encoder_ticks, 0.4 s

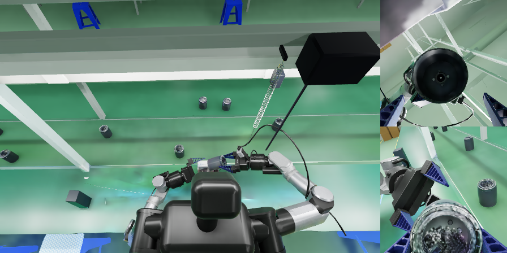R joints -34 -77 43 -100 22 -48 6, 367 -113 263, 17 95 -25, 94 -24 -25, 69. L joints -6 21 -17 -98 120 49 39, 353 -31 232, 38 -92 8, 79 37 49, 92. Camera -107 36 1345, 55 2 -83, 0 -100 -3
1659,1171,2540,906,2304,1505,2116,69,1980,2290,1854,934,3410,2606,2489,92

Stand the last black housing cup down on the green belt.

1658,1178,2533,933,2294,1476,2114,46,1979,2291,1852,932,3409,2605,2488,94
